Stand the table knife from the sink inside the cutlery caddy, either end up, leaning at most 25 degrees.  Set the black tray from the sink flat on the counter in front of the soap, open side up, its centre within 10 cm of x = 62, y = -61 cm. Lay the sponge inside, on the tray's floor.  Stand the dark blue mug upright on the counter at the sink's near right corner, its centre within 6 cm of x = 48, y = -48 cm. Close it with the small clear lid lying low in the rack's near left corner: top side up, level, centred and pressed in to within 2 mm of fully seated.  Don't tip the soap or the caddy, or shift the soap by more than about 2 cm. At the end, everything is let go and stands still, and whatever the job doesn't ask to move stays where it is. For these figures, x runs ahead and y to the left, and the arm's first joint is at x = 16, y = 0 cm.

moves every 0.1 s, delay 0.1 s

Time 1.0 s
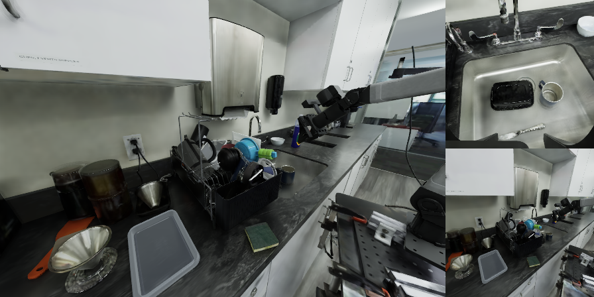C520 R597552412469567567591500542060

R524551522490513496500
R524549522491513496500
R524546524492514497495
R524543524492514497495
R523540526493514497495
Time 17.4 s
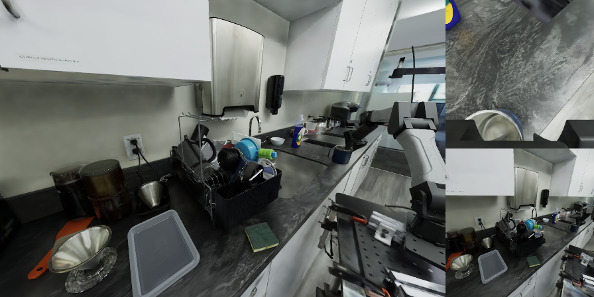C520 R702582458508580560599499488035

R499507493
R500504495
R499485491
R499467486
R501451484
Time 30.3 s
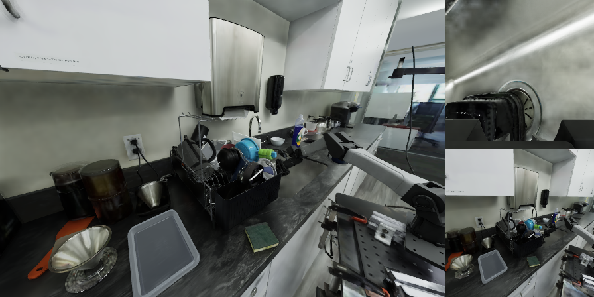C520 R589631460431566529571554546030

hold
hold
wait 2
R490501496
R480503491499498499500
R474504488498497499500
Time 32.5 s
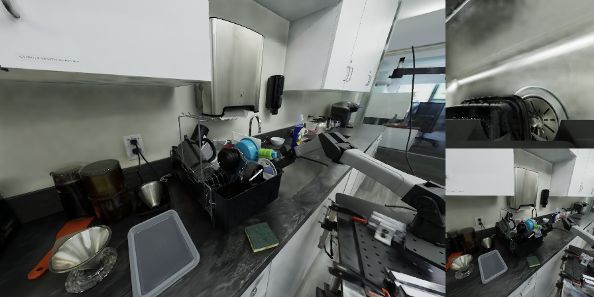C520 R578631458432568528571550549030

R469507470493494500500
R469507469493493501500
R469507469493493501500
R469508469493493501500
R469508469493493501500
R470508469493493501500
R470508469492493501500
R471499474491495504518
R473490480490496508518
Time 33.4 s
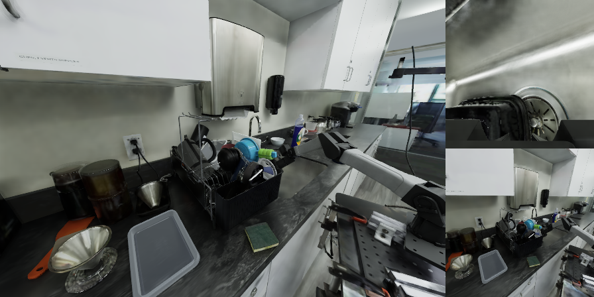C520 R578630458434570528573548549034

R468482476489496512510
R464478470487495515500
R463474466488495515500
R460466464488495515500
R456457461488494516500
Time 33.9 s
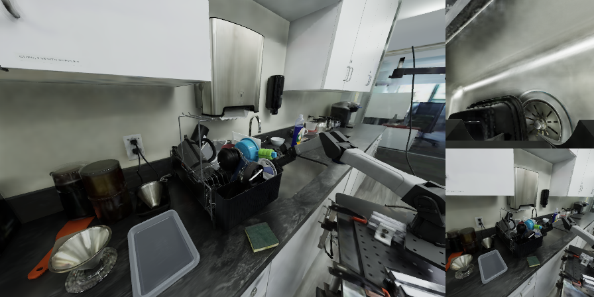C520 R577627459431567529572554544047

R452452460489493517500
R450454458489493517500
R449457457489493515500
R449458456488493515500
R451460456487493515500
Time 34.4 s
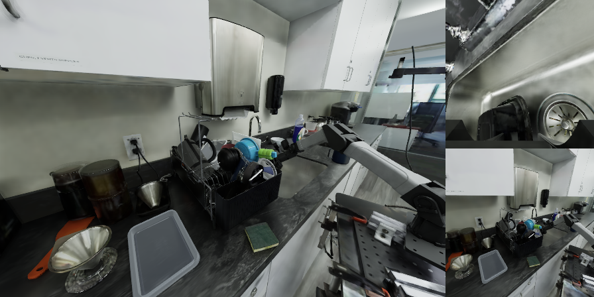C520 R571613456423557528564566539047

R454464455486493516500
R459467456485494515500
R464471456483495515500
R467471457482496515500
R471472459481497516500
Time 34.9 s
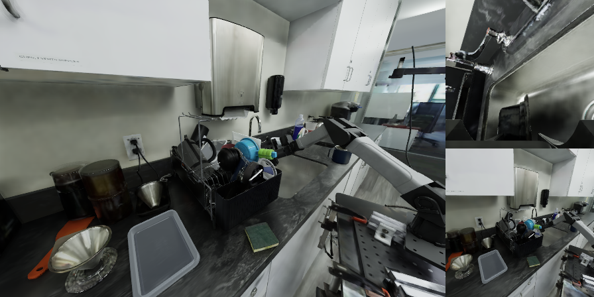C520 R560600448412542522547581535047

R475471461480497517500
R481471464478498518488
R487471466476498520488
R491476472479498514500
R493483478482498507500
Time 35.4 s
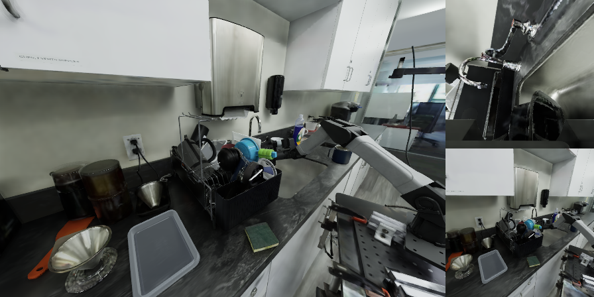C520 R553594441404523517527593526034

R495487484488498502500
R495488488494499501500
R496489489497499501500
R495489490497499501500
R495487493
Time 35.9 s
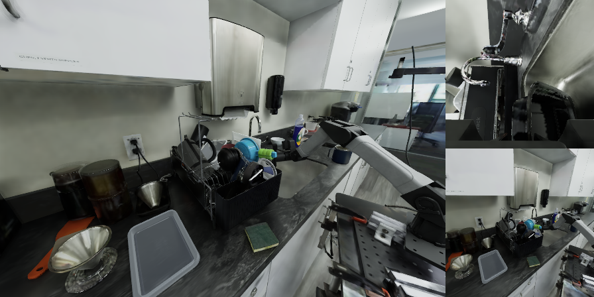C520 R553593437403521513522597510036

R496484498
R499486500503499501500
R501492502
hold
R502504501
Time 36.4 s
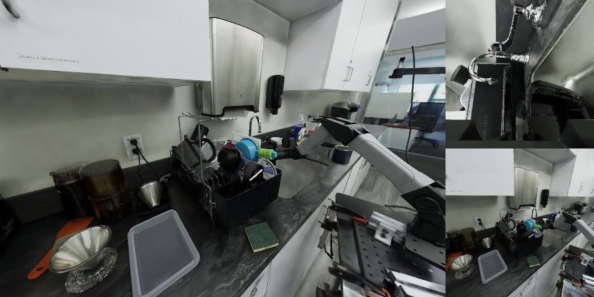C520 R551588435403519512521597511036

R501504501
R501504501
R501504501
R501504501
R501504500
R500503500
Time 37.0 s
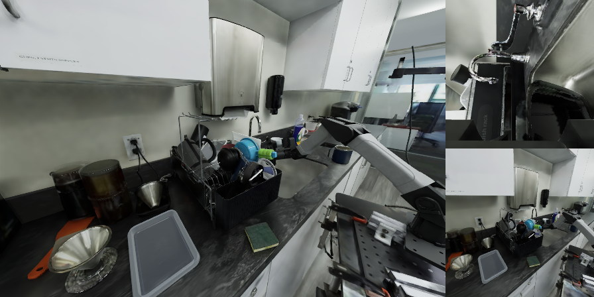C520 R551588435403519512521597512036

R500503500
R500503500
R500503500
R500503500
R500502500
R500502500
R500502500
R500506500498500502482
R499510500496500505482
R499511499495500504476
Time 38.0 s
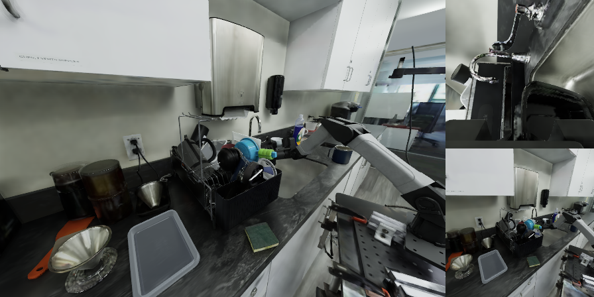C520 R551588435402517512519597514020

R500514498492501501484
R501516498493501499489
R501518500494502498491
R501519501494503498491
R501518501494503498491
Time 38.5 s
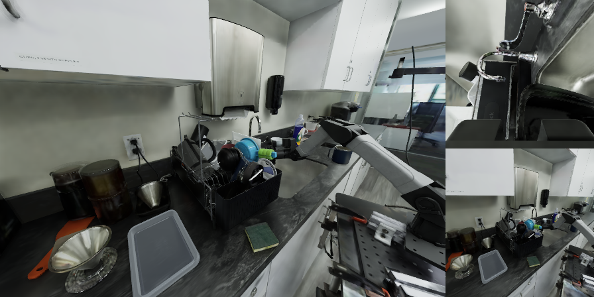C520 R550586435401514509515598514009

R505510503495502498491
R509501505495502498491
R512493508496501498491
R515485510497502499491
R517477511
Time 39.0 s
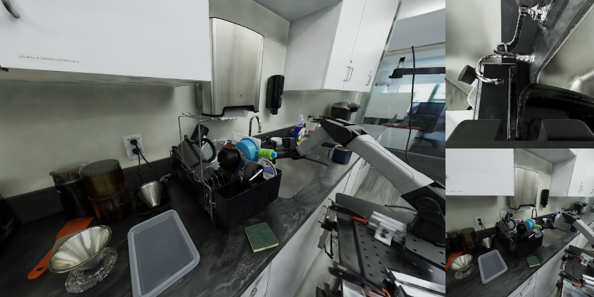C520 R551586436402515510516598509009

R518469512
R513470510504501501491
R508471508507500501491
R504471505508499502491
R502471505508499502491
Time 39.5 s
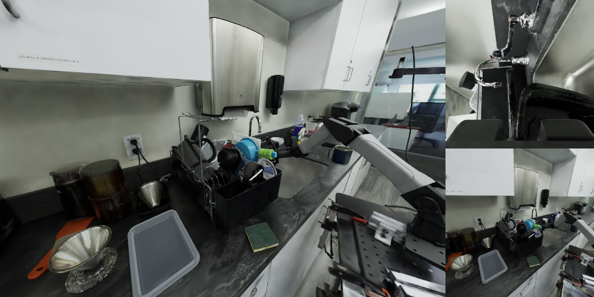C520 R556586438402518510519598501009

R502471505508500502491
R503471505508500502491
R502472505508500502491
R502475504506500502491
R501484502504499501491
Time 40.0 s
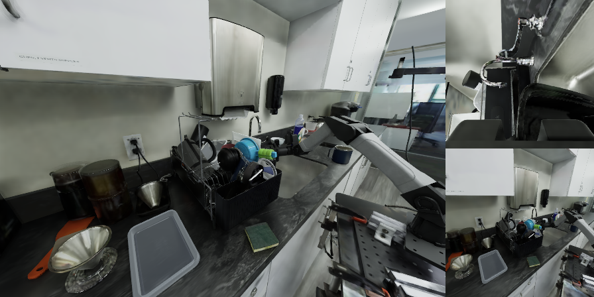C520 R556582439402517511518598506009

R500495501
hold
R500503499
R500503499
R500503500
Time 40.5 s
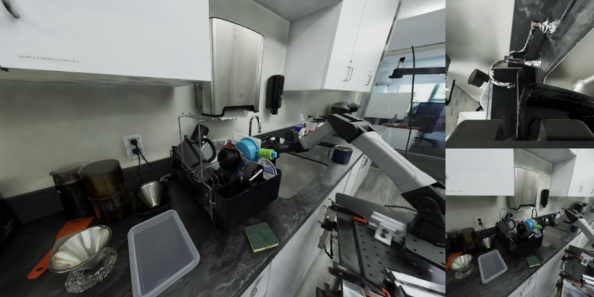C520 R556578440402516511517598509009

R500503500
R500503500
R500503500
R500503500
R500503500
R500503500
R500503500
R500503500
R500503500
R500503500
R500503500
R510500504505501495491
R520498508510501489491
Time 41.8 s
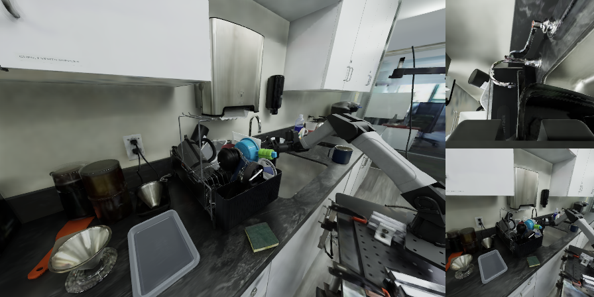C520 R556578440402517510518598508009

R529491513519500485491
R531476520530500485491
R530465524538499485491
R529463524539498484491
R529469523537498483491
